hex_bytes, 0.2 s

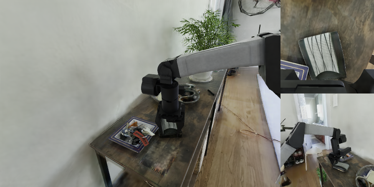R 87 366 410, 9 98 18, 95 -3 -30, 51. Camera 393, -3 43 90, 100 7 0

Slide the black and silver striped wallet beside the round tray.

84A8018168108267B84E9
